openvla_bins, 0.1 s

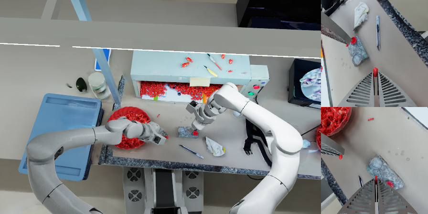R 160 128 1281, -24 45 86, 67 -56 48, 3. L 23 155 1284, 48 21 85, -46 89 4, 8. Camera 1308, -1 -40 -92

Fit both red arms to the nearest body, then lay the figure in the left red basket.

126 128 125 129 128 131 0 129 128 127 127 131 122 0
